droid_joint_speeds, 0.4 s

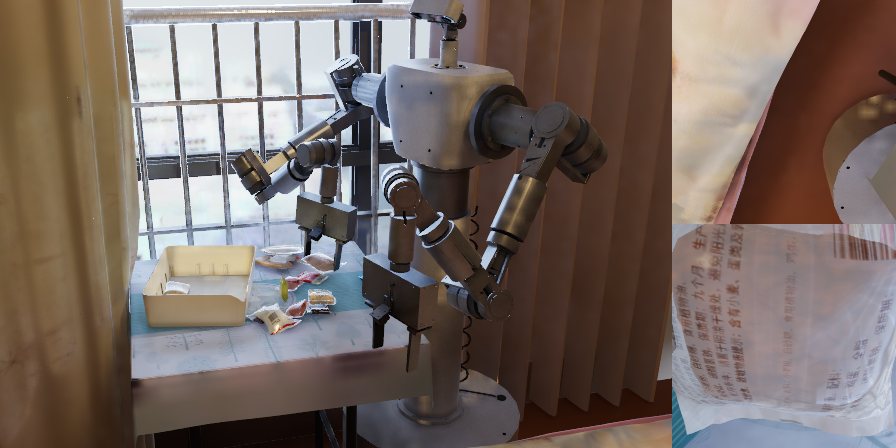R joints 153 -84 -148 -115 71 131 72, 250 -193 56, 4 -10 -99, 38 -92 10, 88. L joints -125 -84 107 -110 -23 140 -30, 487 422 136, 2 -2 -100, 1 -100 2, 94. Camera 1296 1410 860, -53 -78 -34, -83 56 0

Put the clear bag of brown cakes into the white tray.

[0.30, 0.04, 0.45, 0.46, 0.20, 0.02, -0.52, 0.09, 0.00, 0.00, 0.00, 0.00, 0.00, 0.00, 0.00, 0.00]
